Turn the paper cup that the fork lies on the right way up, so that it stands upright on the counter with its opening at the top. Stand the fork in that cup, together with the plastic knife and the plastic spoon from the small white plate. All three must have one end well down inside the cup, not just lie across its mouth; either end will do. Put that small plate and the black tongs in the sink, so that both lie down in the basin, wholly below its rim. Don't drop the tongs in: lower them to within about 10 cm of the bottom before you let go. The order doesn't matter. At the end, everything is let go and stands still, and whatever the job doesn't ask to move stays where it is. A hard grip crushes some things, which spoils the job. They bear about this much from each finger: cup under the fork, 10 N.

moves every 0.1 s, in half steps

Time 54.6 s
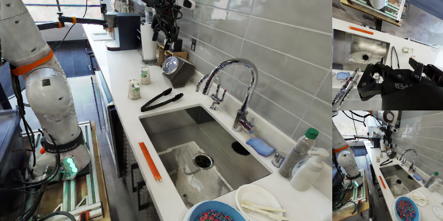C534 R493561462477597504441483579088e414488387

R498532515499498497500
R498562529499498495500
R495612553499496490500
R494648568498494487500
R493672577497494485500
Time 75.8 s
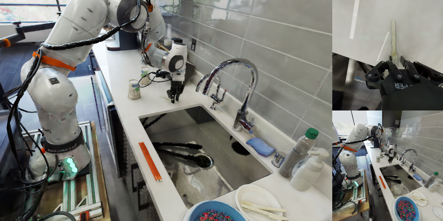C534 R519656507500600500568500573036e460522430

R500500500
R498498496
R496496495
R495496497
R497496498
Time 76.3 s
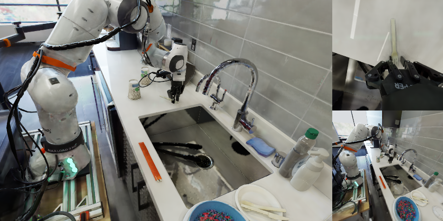C534 R519657507499600500568501573036e460523430

R497496498
R497496498
R497496498
R498496499
R498496499
R499496497
R499498497
R499498497
R498498496
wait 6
R488470498506500506540
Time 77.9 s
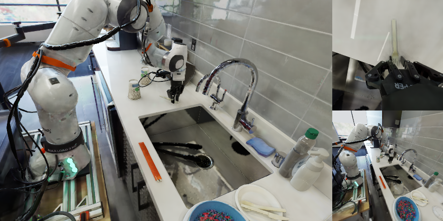C534 R518656507499600499568501573037e460522429

R477438496511502513540
R444424489527502534540
R414422481541504553540
R397430471550504561533
R393438466557506562524
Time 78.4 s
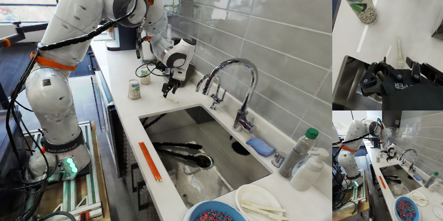C534 R506645505474595519569505572077e461514418

R388450470560512557515
R383456479562518554507
R382462485564524546500
R382466488566530542500
R387468488566536538500
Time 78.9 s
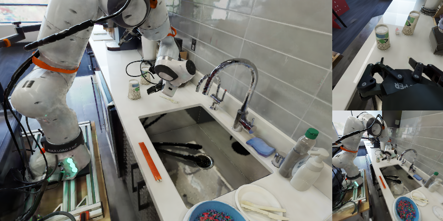C534 R483637502450564558577502564088e465510401

R392470487564538537500
R402472490561538535500
R412474496557536533500
R442480504546530524500
R466484508536524518500
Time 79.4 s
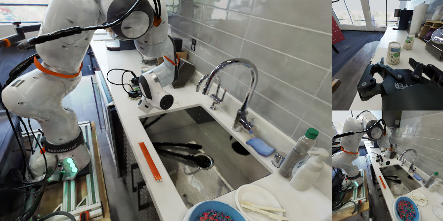C534 R462634498454529584588500548088e470512389

R492486514524516511500
R506486517513510505500
R515488518507508504500
R518488517503506502500
R518490517503506502500
